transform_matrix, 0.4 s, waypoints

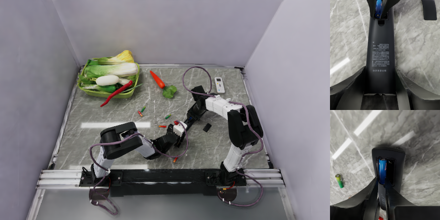R 330 -155 32, 27 8 -96, -63 -74 -23, 14. L 240 -88 18, 73 -59 -34, -63 -78 0, 47. Camera -181 20 953, 52 -3 -85, -1 -100 2
right matrix: 0.728 -0.632 0.266 0.330 -0.669 -0.739 0.076 -0.155 0.149 -0.233 -0.961 0.032; gripper: 0.014
left matrix: 0.268 -0.628 0.730 0.240 -0.215 -0.778 -0.591 -0.088 0.939 0.001 -0.343 0.018; gripper: 0.047

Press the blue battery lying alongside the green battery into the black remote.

right matrix: 0.731 -0.628 0.266 0.326 -0.664 -0.744 0.068 -0.162 0.155 -0.226 -0.962 0.049; gripper: 0.000
left matrix: 0.267 -0.630 0.730 0.240 -0.215 -0.777 -0.592 -0.088 0.939 0.001 -0.343 0.018; gripper: 0.002
